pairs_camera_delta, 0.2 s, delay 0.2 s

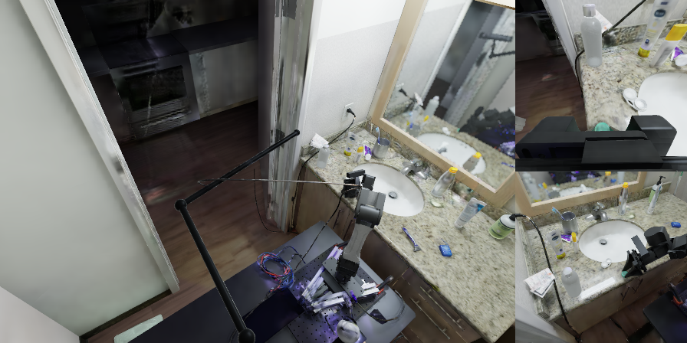R 476 112 1528, -27 -21 94, 95 -19 23, 26. Camera 1185, 0 -70 -72

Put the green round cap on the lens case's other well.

position x=+34 y=-41 z=-33 rotation rx=+2.5 ry=+5.8 rz=+4.0 grip=-6
